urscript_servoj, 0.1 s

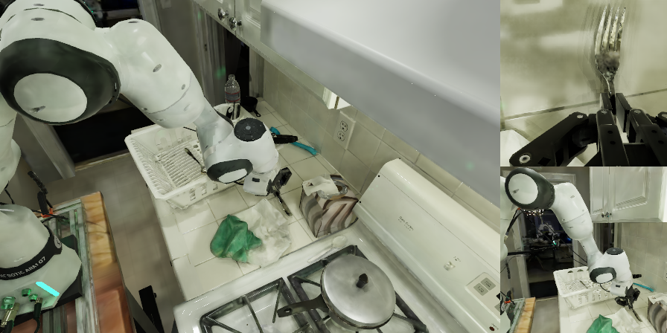R joints -21 34 17 -123 5 176 80, 644 -33 25, 35 13 -93, 94 -8 34, 8. Camera 291 -523 712, 34 64 -69, 88 -47 0
servoj([-0.3751, 0.6010, 0.2934, -2.1415, 0.0852, 3.0685, 1.4024])
rq_move(231)

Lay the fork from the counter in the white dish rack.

servoj([-0.4851, 0.5056, 0.3557, -2.1663, 0.0917, 2.9794, 1.3537])
rq_move(255)
